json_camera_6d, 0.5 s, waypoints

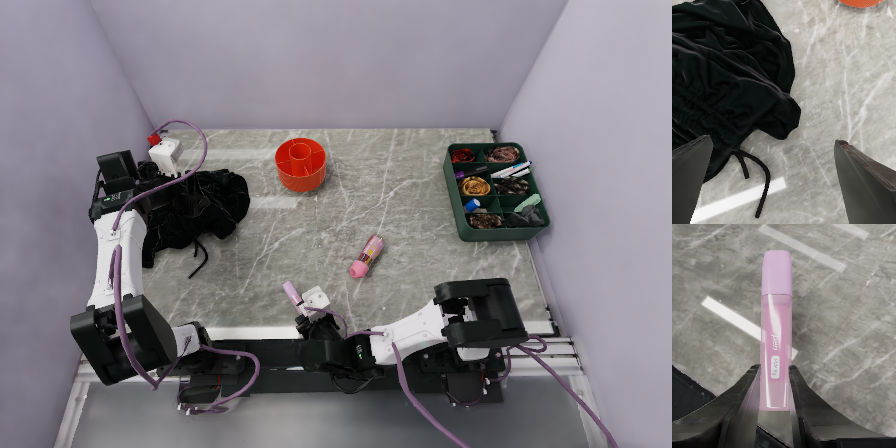R -71 214 894, -53 -50 69, 83 -48 29, 21. L -344 -66 886, 31 -33 89, 94 21 -25, 86. Camera 956, 2 -50 -86
{"right": {"position": [-0.071, 0.214, 0.894], "rotation": [-0.192, -0.721, -0.666, 0.827, -0.484, 0.285], "gripper": 0.021}, "left": {"position": [-0.344, -0.066, 0.886], "rotation": [0.107, -0.918, -0.381, 0.945, 0.213, -0.248], "gripper": 0.086}}

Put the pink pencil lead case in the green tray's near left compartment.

{"right": {"position": [0.086, 0.105, 0.888], "rotation": [-0.462, -0.823, -0.329, 0.804, -0.546, 0.236], "gripper": 0.000}, "left": {"position": [-0.344, -0.066, 0.886], "rotation": [0.107, -0.918, -0.381, 0.945, 0.214, -0.248], "gripper": 0.086}}
